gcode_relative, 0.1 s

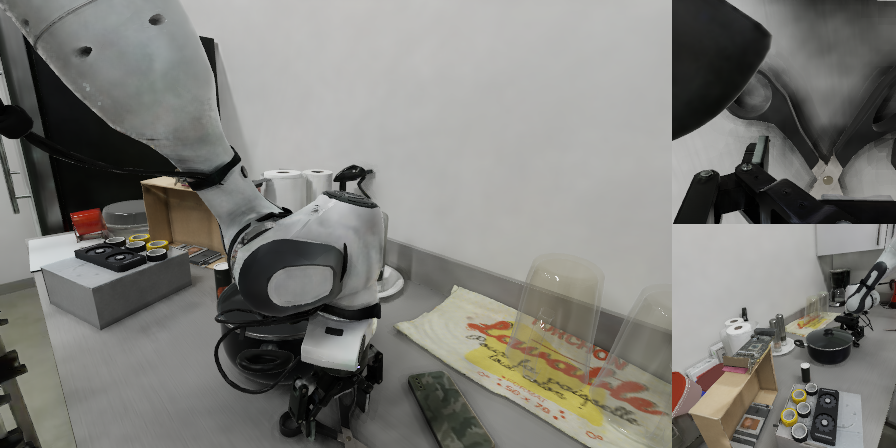R 547 -345 13, -1 2 -100, 98 -20 -2, 84. Camera 270 -605 441, 68 67 -30, 71 -70 3

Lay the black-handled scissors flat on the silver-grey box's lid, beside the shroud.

G91 G1 X-0.2 Y0.2 Z0.3 A0.2 B-0.2 C0.3 S83.7
